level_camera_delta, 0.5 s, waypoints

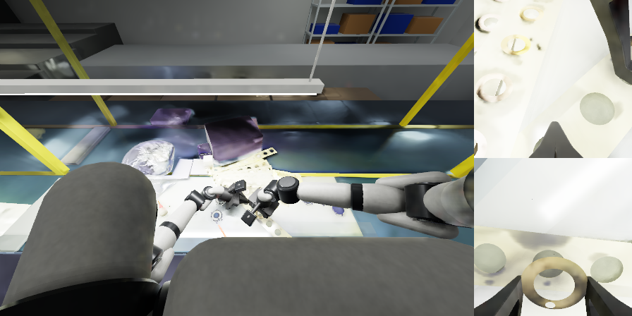R 95 648 320, -1 100 0, -75 -1 67, 40. L 42 669 381, 85 52 -1, -2 2 -100, 0. Base. Camera 685, 0 72 70, 100 1 0

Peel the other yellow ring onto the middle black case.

R544474515500524498496 L501499498500500501500 B500500500
